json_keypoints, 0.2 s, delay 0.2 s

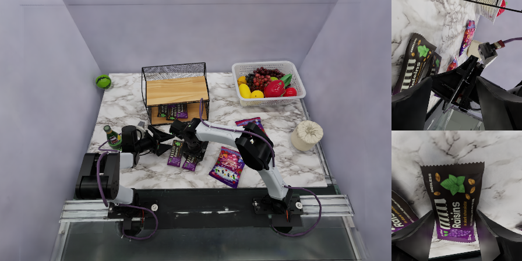R 225 50 15, 15 -6 -99, -36 -93 0, 55. L 280 154 81, 57 -73 -38, 31 -24 92, 62. Camera -180 47 954, 51 -1 -86, -2 -100 0
{"right": {"points": [207.1, 57.2, 132.9, 238.6, 84.9, 14.4, 212.0, 14.9, 14.7]}, "left": {"points": [211.5, 241.8, 126.4, 292.4, 144.5, 118.3, 267.3, 164.2, 43.2]}}

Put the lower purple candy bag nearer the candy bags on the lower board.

{"right": {"points": [222.7, 47.9, 175.8, 254.1, 72.3, 57.3, 225.1, 8.8, 57.1]}, "left": {"points": [209.1, 237.4, 130.7, 288.5, 138.7, 123.5, 264.2, 158.8, 47.8]}}
